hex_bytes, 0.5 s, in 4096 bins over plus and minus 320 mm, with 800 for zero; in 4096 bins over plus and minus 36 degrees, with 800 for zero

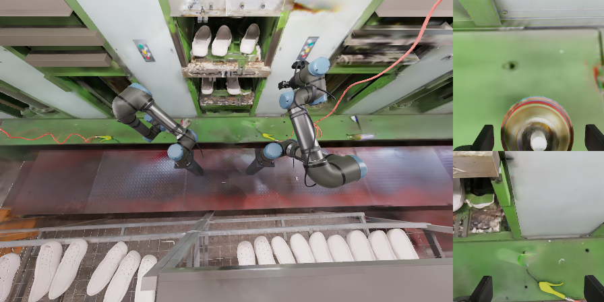R 413 673 684, 0 87 50, 100 0 -1, 88. L -684 1259 740, -1 94 34, 100 0 2, 88. Camera 1396, 1 95 33, 100 -1 0

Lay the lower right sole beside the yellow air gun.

80080080080080080000081683F5DB7FB8598BB012
